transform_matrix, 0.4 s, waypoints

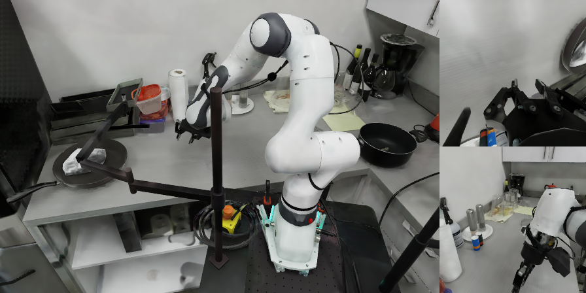R 373 471 110, 7 41 -91, -14 91 40, 52. Camera -639 157 906, 77 12 -62, 15 -99 0
matrix: -0.987 -0.143 0.071 0.373 -0.102 0.905 0.412 0.471 -0.123 0.400 -0.908 0.110; gripper: 0.052

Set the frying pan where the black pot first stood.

matrix: -0.917 -0.376 -0.134 0.346 -0.370 0.670 0.644 0.650 -0.152 0.640 -0.753 0.098
